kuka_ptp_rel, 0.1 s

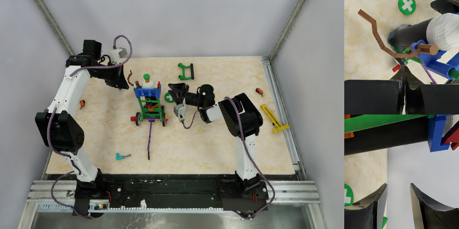R joints 24 120 55 65 -52 -79, 435 -1 140, 26 96 1, 20 -6 98, 36. L joints -4 104 102 -59 36 16, 403 184 216, 34 -61 -72, -56 -74 36, 0. Camera -158 -46 946, 49 4 -87, 1 -100 -4

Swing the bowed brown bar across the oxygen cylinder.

R: GRIP(36.7)
L: PTP_REL {A1 -0.08, A2 0.23, A3 0.16, A4 0.06, A5 -0.03, A6 -0.02}
